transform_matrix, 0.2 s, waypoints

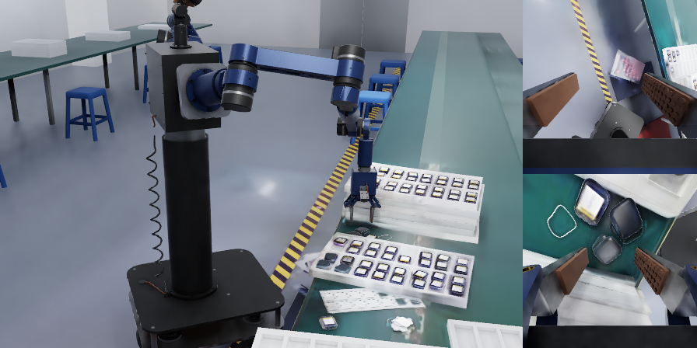R 495 -302 49, 0 0 -100, -92 39 0, 59. L 250 532 375, 50 0 -87, 51 -81 30, 75. Base. Camera -447 -1895 880, 32 88 -34, 94 -34 0
right matrix: -0.386 -0.922 0.004 0.495 -0.922 0.386 -0.004 -0.302 0.002 -0.005 -1.000 0.049; gripper: 0.059
left matrix: 0.696 0.514 0.502 0.250 0.593 -0.806 0.003 0.532 0.406 0.295 -0.865 0.375; gripper: 0.075
base: 0.000 0.000 0.000

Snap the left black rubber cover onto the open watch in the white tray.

right matrix: -0.387 -0.922 0.003 0.497 -0.922 0.387 -0.003 -0.302 0.002 -0.004 -1.000 0.045; gripper: 0.061
